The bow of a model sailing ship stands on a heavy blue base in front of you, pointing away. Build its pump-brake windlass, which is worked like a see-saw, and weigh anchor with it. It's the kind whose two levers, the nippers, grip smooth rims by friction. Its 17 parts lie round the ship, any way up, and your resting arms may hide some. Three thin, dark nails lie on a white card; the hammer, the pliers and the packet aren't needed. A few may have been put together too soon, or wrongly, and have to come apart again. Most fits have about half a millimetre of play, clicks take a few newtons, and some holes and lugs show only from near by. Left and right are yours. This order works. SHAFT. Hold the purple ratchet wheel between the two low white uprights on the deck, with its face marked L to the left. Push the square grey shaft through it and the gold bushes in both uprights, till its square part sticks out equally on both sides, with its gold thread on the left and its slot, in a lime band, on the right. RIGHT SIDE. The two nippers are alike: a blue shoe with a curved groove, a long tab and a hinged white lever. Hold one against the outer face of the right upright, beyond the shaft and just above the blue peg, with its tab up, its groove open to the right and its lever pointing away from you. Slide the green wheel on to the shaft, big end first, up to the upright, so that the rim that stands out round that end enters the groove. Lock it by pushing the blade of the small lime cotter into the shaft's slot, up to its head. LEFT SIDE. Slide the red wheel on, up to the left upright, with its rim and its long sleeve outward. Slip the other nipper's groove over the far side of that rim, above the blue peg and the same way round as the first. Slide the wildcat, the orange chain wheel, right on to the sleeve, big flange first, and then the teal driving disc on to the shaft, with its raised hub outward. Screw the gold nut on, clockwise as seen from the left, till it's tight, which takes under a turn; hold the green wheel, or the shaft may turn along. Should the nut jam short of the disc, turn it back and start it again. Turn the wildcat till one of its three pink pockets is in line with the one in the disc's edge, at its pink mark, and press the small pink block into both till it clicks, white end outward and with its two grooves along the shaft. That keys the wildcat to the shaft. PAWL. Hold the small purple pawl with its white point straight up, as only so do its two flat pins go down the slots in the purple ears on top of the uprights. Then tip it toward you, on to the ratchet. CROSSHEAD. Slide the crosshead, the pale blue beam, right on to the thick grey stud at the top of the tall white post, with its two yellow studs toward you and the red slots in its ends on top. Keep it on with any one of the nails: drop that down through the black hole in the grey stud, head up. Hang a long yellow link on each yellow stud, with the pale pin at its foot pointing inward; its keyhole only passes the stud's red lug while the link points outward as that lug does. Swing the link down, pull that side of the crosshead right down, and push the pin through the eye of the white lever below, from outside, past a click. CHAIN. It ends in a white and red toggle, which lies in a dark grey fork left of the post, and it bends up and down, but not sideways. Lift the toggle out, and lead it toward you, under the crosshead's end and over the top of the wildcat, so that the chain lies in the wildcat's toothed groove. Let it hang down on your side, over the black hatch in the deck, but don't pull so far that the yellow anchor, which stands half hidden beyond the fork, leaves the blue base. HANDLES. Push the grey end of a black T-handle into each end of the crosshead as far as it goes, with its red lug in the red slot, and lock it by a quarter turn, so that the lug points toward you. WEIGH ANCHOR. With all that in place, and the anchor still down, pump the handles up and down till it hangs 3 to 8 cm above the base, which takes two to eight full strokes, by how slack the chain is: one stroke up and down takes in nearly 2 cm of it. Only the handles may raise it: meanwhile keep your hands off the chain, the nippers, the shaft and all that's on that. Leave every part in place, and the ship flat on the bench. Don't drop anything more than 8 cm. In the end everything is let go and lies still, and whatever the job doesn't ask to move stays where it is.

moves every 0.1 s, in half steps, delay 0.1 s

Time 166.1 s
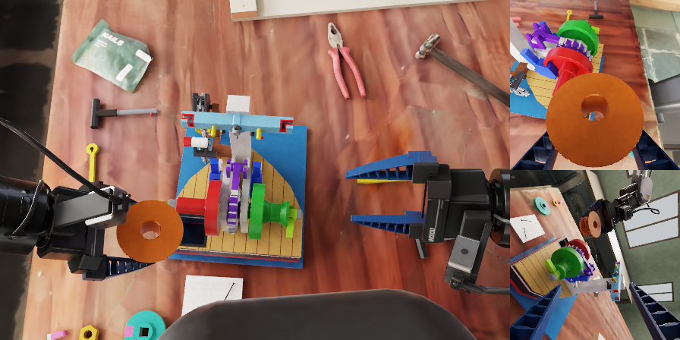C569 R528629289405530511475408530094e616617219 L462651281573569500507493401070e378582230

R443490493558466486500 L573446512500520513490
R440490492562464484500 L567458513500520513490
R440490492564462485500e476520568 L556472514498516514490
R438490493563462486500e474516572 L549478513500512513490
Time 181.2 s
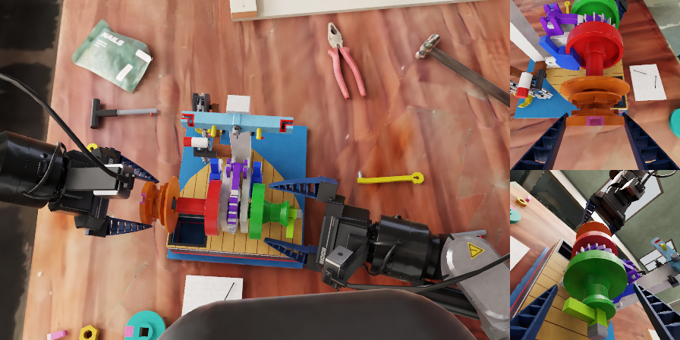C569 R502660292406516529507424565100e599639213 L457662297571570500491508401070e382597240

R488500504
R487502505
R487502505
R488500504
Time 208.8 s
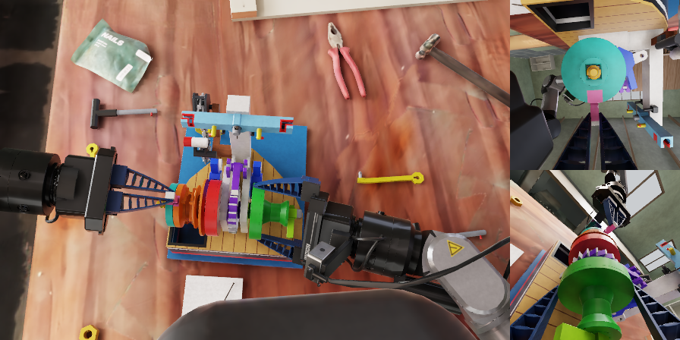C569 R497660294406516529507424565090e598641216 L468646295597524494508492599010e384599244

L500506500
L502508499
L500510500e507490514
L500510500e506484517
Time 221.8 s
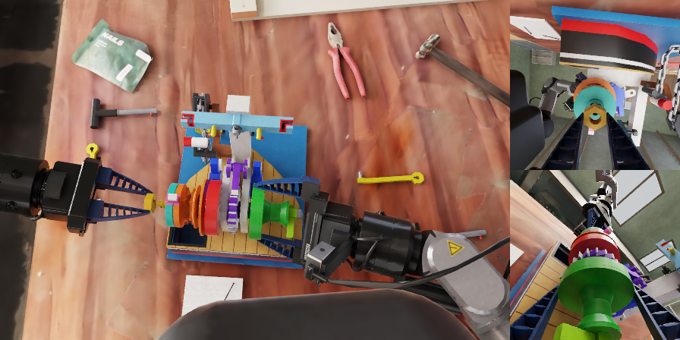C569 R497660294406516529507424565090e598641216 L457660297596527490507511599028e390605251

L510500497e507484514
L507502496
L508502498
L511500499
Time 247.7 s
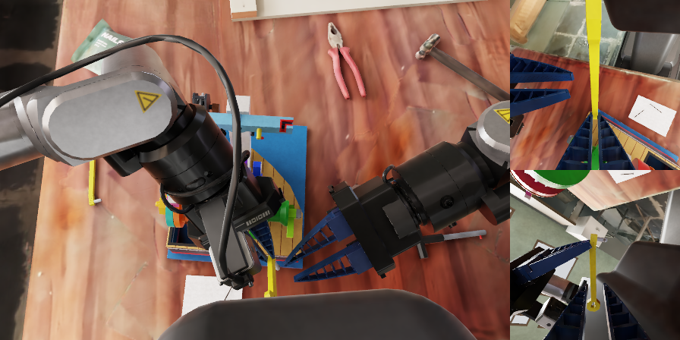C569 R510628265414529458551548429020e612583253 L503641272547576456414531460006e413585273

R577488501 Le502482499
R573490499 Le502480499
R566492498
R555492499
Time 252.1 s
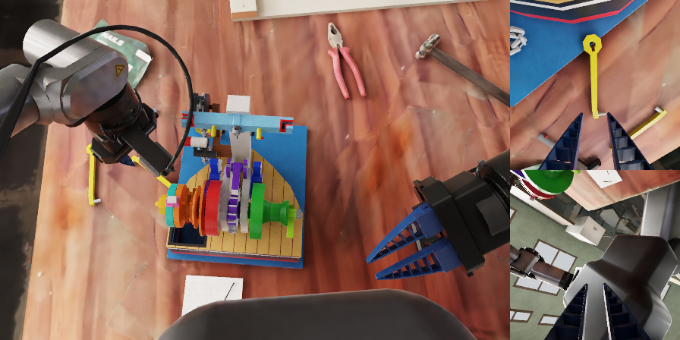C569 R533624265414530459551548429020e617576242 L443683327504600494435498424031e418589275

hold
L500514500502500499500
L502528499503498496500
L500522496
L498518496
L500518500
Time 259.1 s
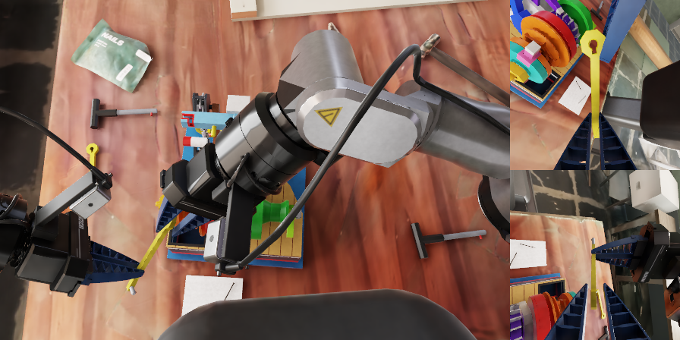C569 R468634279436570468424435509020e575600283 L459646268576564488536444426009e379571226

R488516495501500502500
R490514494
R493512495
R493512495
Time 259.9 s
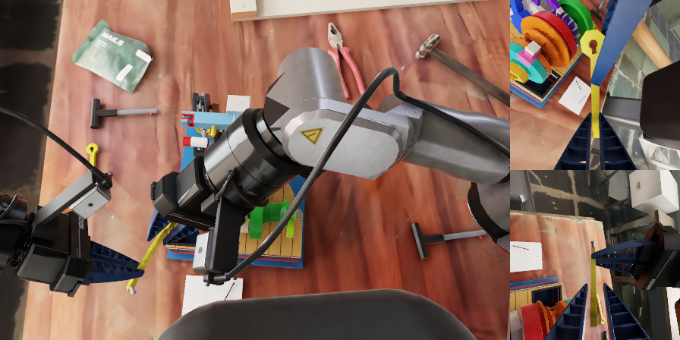C569 R464638277435569468425434509020e573602283 L459646268576564488536444426009e379571226

R495510496
R499506498
R500504500
R500504500500500500480
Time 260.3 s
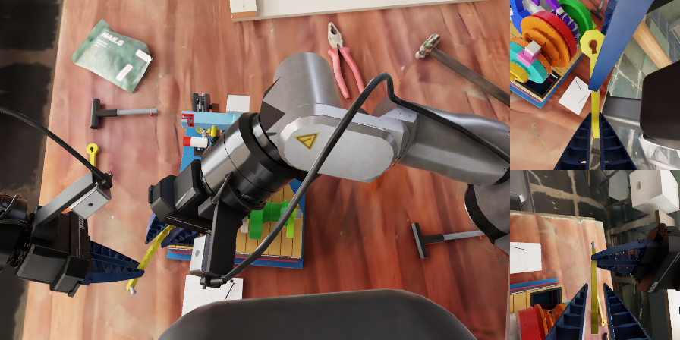C569 R464639277435569468425434509020e572603283 L459646268576564488536444426009e379571226

R500504500500500500480
R500502500500500500492
R498500501498500501494
R498500501498500501494
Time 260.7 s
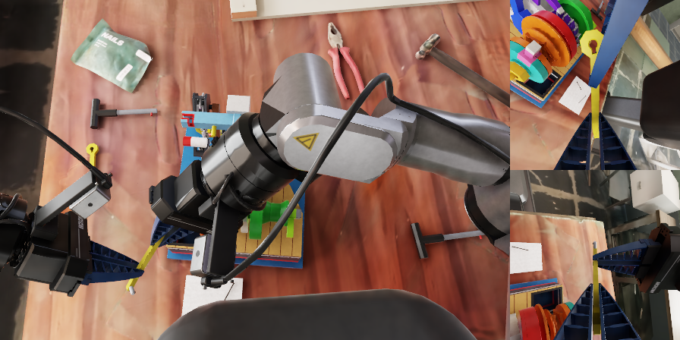C569 R464639277436570468425435509007e572603283 L459646268576564488536444426009e379571226

R499500498500502500494
hold
hold
hold
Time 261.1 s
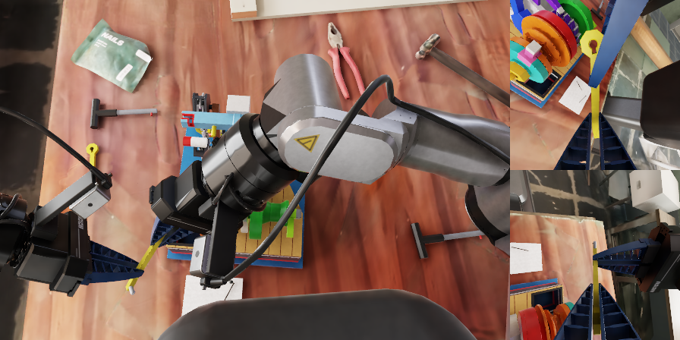C569 R464639277435570468425435510007e572603283 L459646268576564488536444425009e379571226

hold
L502500499499500498514
L502500499499500498513
L501500497500500500509
L497502499
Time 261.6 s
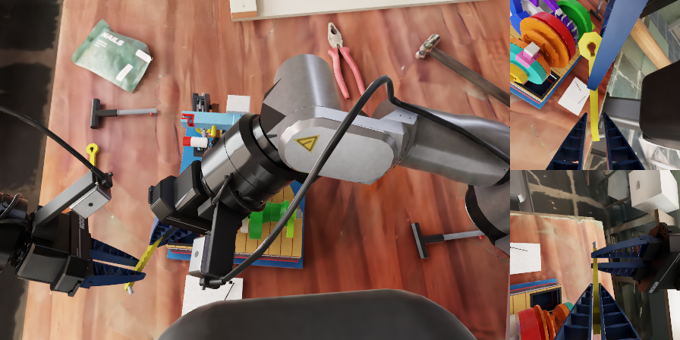C569 R464639277435569468425434510007e572603283 L459646268576564488535444425021e379571226

hold
hold
R501500502 L491494500
L483488502
R500500500504498503494 L478482505
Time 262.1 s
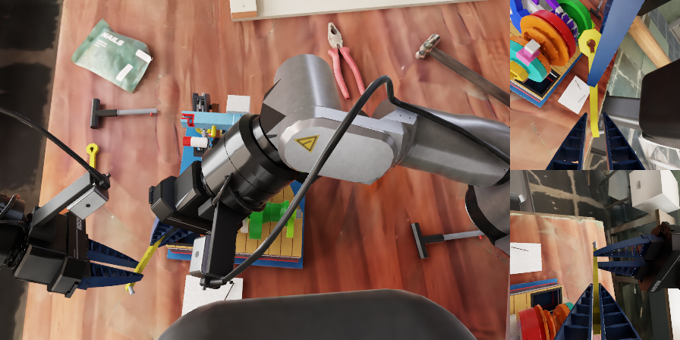C569 R464639277435569468425435510007e572603283 L458645268576564488536443426021e379571226

R500500500506494504494 L476478506501502497500
R502500499513488507494 L480482501504504495500
R504502495520482512494 L484490499506506495500
R505502493524476517494 L495502494506508495500
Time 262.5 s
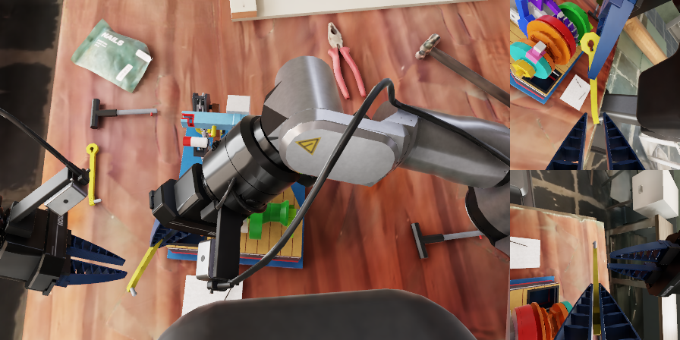C569 R464640276435569469427431499007e573604282 L454642268577562487533444424021e379570224

R505502493527474518494 L505510493506508495500
R507504492531470518494 L512514487504512495500
R508504489533466521494 L512516487504514495500
R508504489534466523494 L511516490507516496500
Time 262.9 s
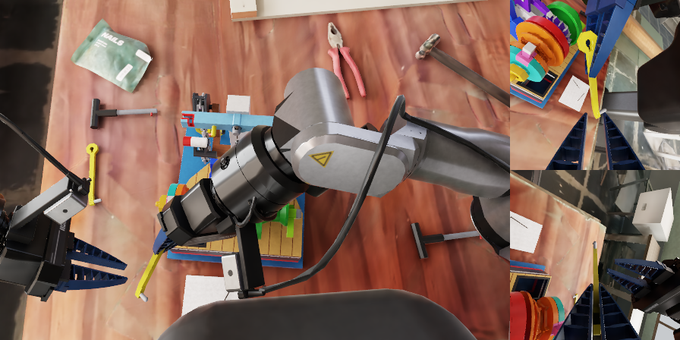C569 R465640273432566468444426464007e576607280 L455644266578560484523447418021e379572226

R508506489536466522494 L511518490507516496500
R509504487536464522494 L511516490506516499500
R509504487536464522494e510532484 L511516490504516500500
R511506486533468521494e509532482 L512514492505516502500
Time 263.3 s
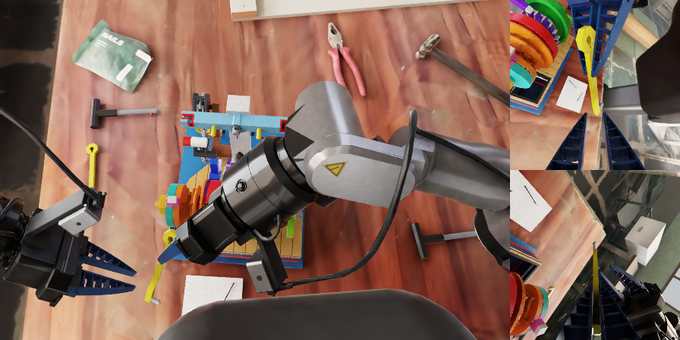C569 R467641271430564468466431436007e579611278 L457647264577560478514450414021e379574229

R508504485531468520494 L514514493504516503500
R507504487527472518494 L514512493502514504500
R508502489524476517494 L512512494502512504500
R506502490521480514494 L511510495502510504500
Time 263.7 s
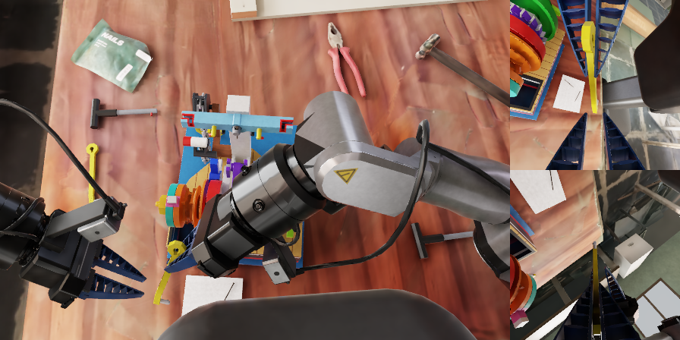C569 R468642268429561466493445417007e580616275 L459650263573562472506452412021e380576234

R505504493516484510494 L511508495502508504500
R504502495509492504494 L505504497
hold
hold
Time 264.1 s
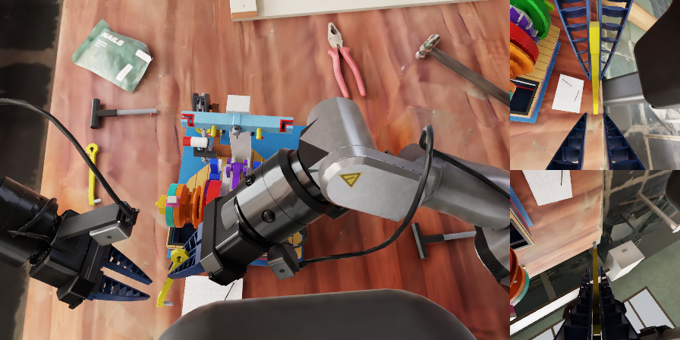C569 R469642267429561465504453412007e581617274 L461651262571564469503453412021e381577236

hold
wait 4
L509506495
L514512493
L513508491
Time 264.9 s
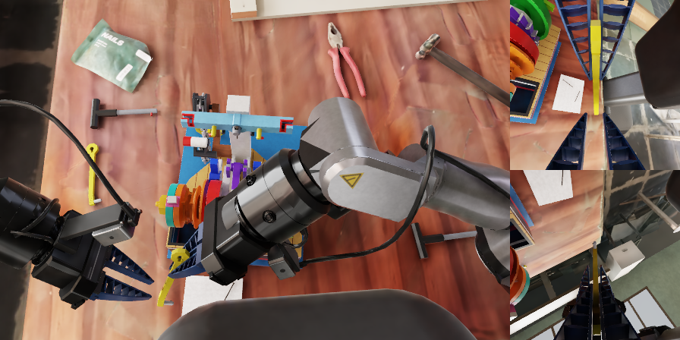C569 R469642267429561465503453412007e581617274 L461652262571564469503454411021e381577236

L510508493
L508508494
L508508494
L506506495
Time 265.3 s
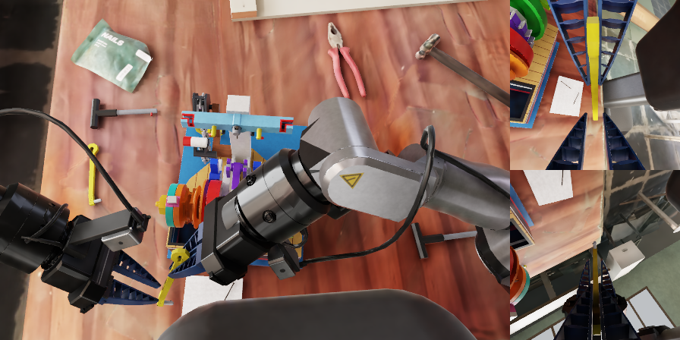C569 R469642267429561465503453412007e581617274 L463654261571564469503454411021e381578237

L506506495
L509506495
L509508495
L506506495
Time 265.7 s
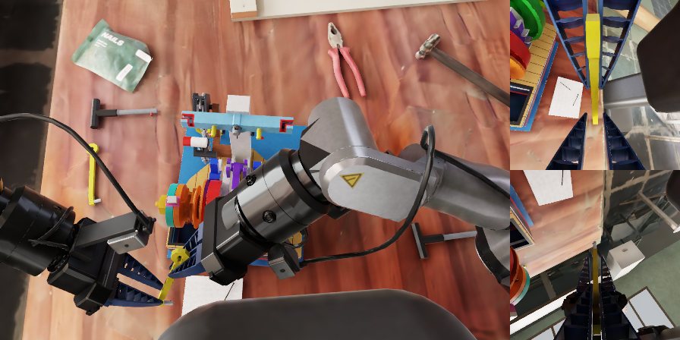C569 R469642267429561465503453412007e581617274 L465655260571564469503454411021e381578238

L503502496
hold
L502500499500498500480
L502500499500498500480
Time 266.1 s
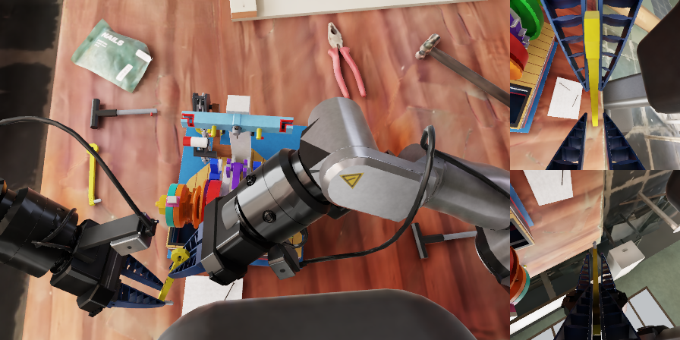C569 R469642267429561465503453412007e581617274 L465655260571564469503454411014e381579238

L499500498498500501493
L499500498498500501494
L499500498500500500494
L499500498500500500494
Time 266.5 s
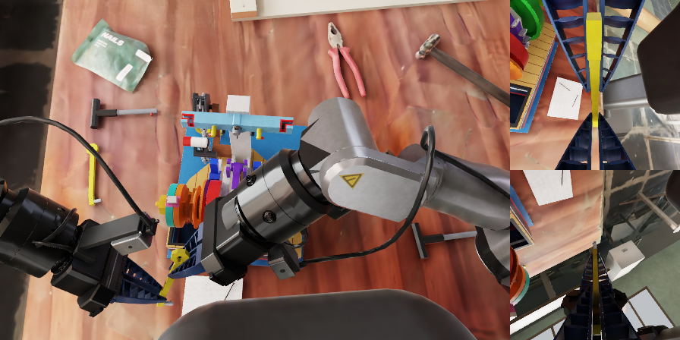C569 R469642267429561465504453412007e581617274 L465655260571564469504453412007e381578238

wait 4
R501500502500500500514
R501500502500500500513
R500500500500500500510
hold
hold
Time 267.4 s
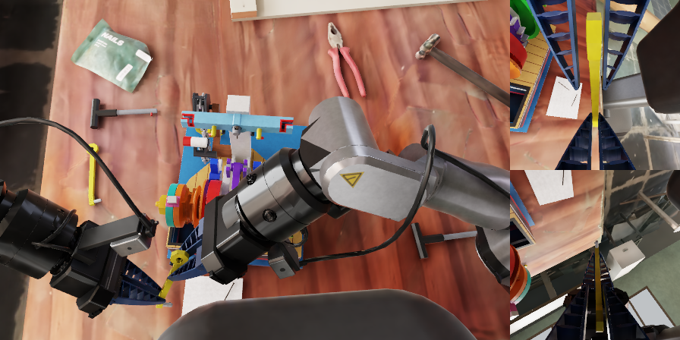C569 R469642267428561465503453412019e582617274 L465655260571564469504453412007e381578238

hold
R517486507
R532472515
R558472518
R578480512
R602490502
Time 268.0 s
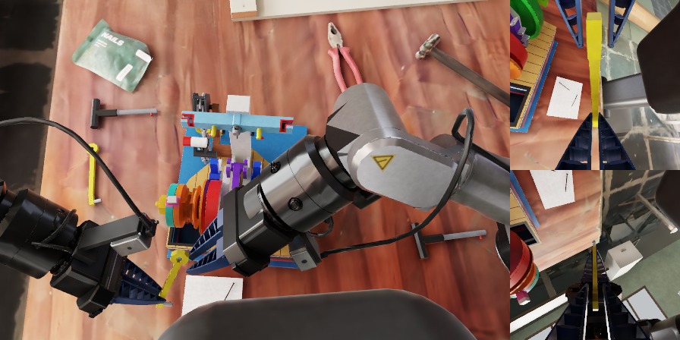C569 R478638269429560465504453412019e588614271 L465655260571564469504453412007e381578238

R616492495
R627494494
R631494494
R622496494
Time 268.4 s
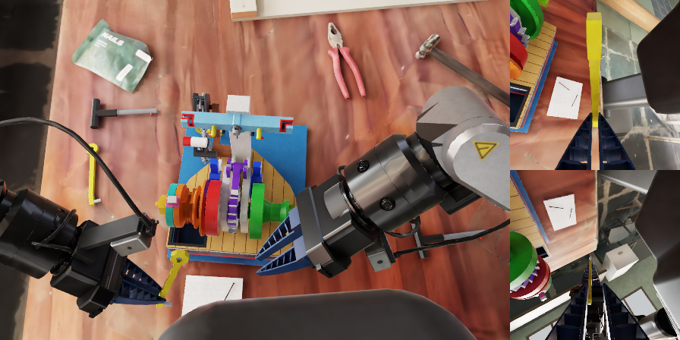C569 R502635268428560464505454411019e605608258 L465655260571564469504453412007e381578238

R612496495
R595496497e544432433 L494492523507504510494
R584498498e534428443 L488486547514510518494
R571500498 L485474573523514527494
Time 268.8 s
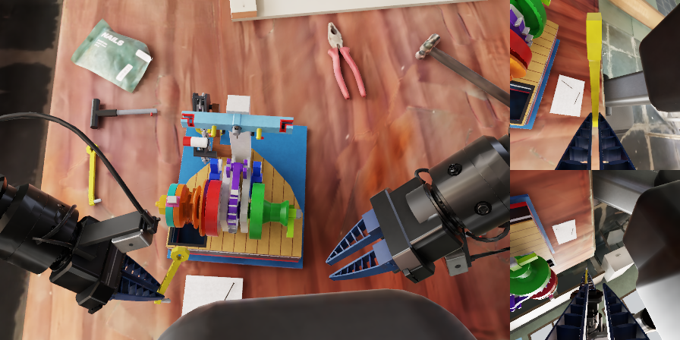C569 R524633266428560465505454411019e617597243 L464655263567568470504456410007e383577240

R561500496 L481470586526516534494
R532500497 L480460607532520542494
R511502499 L479456618537520546494
L492462621537520546494
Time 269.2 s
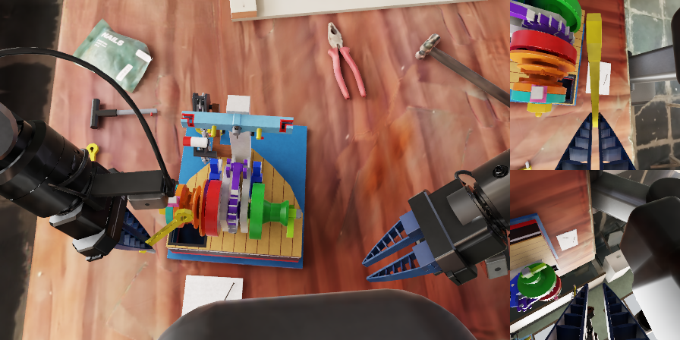C569 R533633266429561465504453412019e620589236 L459648284538591480501479402007e392571252

Re499484503 L503472615532518546494e581476576
Re499482503 L510480598524516544494
L513482588520514539494
L509490571512508528494
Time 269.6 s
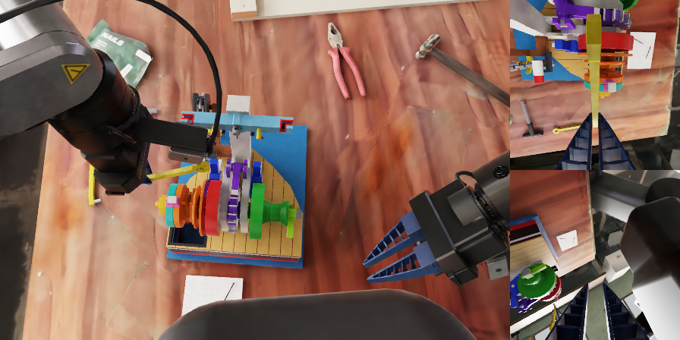C569 R533633265429561465503453412019e620587236 L459644304509599495494495400007e406567264

L508494559505504515494
L501498533502500508494e535484511
L500500509e515482499
L496500502
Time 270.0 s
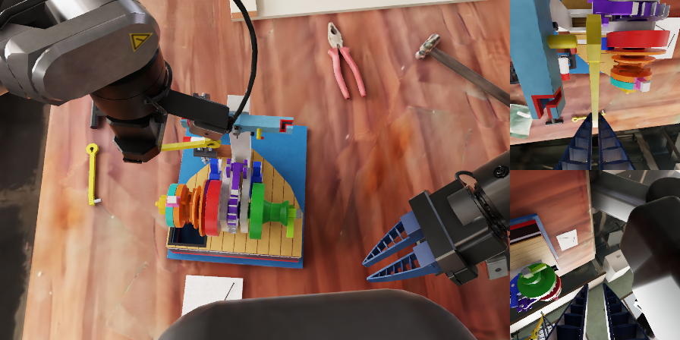C569 R533633266428561465504453412019e620587236 L461642313499600499491499400007e417565270

hold
hold
hold
L500500504502500499494
L502500508504498498494
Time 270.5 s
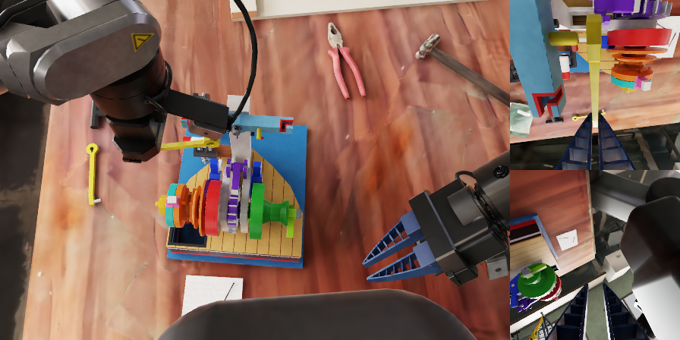C569 R533633266428561465504453412019e620587236 L461642313498600499491499400007e418564270

L500500509
L500500509e513482498
L501500511e517480498
L497498513
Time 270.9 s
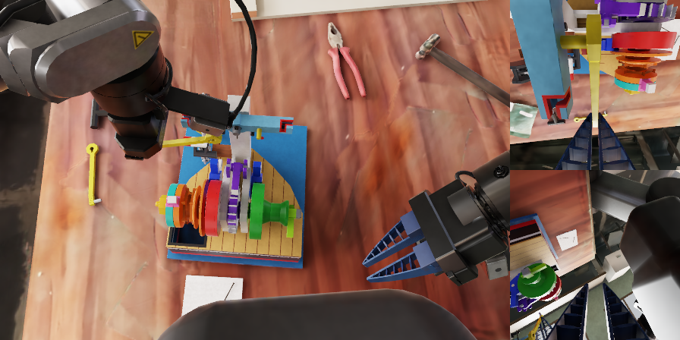C569 R533633266428561465504453412019e620587236 L461643315499600500492500400007e419563270

L499498512
L500500509
L500500509
L500502509
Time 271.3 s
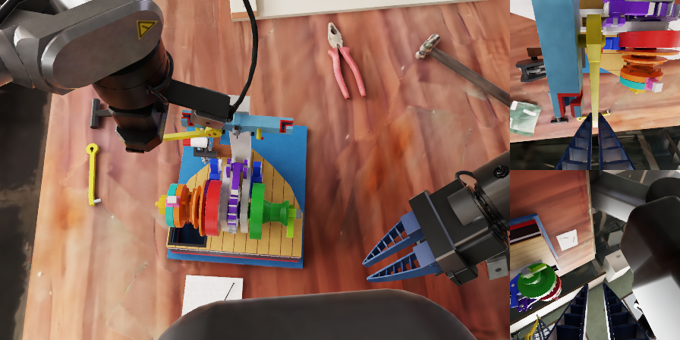C569 R533633266428561465504453412019e620587236 L461642317499600501492501400007e421562270

L500502504e509492500
Le506492499
hold
hold
